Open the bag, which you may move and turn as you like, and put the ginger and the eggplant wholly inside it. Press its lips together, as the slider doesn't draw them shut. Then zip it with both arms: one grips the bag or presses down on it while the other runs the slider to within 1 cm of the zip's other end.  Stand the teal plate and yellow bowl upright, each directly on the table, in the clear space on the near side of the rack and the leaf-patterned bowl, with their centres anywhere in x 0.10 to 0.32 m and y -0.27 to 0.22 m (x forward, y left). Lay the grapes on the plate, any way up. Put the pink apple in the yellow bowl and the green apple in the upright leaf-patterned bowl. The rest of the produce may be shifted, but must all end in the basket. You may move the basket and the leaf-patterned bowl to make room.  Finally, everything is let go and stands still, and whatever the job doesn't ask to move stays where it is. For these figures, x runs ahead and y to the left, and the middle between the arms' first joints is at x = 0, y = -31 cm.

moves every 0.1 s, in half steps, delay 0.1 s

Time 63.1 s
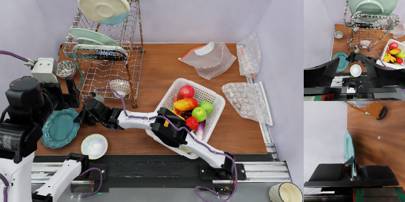C561 R411726349418547533552584511007 L429644339500542591600500500086

R500496492
R500496494
R500496494
R501496496
R499494498
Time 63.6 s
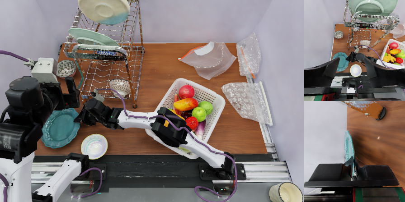C561 R411727349418547532553584512007 L429644339500542591600500500086

R500494500
R500492500
R498492501
R498492501
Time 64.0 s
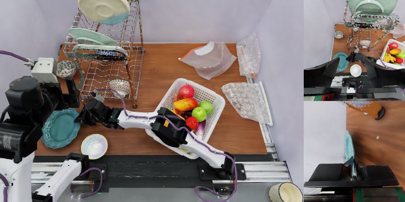C561 R411727349418548532553584511007 L429644339500542591600500500086

R499504502504502505494
R497518503506502507494
R497520503506502507494
R499526502506502507494
R502540501
R506552500
